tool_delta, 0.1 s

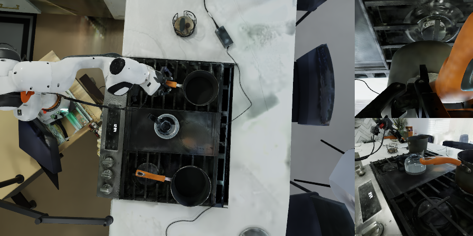R -24 1278 210, 60 80 -8, 13 0 99, 26. Camera 1469, 0 100 4, 100 0 0

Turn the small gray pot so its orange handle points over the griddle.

R495488497488498484474
